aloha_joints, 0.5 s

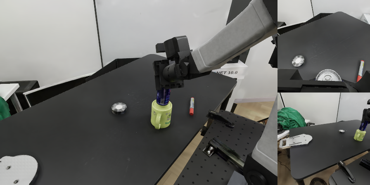R joints -22 97 48 14 11 8, 391 -190 178, 68 -49 -55, -59 -81 -1, 49. Camera 72 304 540, 56 -62 -55, -74 -67 0
[-0.391, 1.685, 0.846, 0.244, 0.195, 0.138, 0.67]

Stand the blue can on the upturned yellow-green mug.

[-0.388, 1.727, 0.855, 0.234, 0.190, 0.135, 0.11]
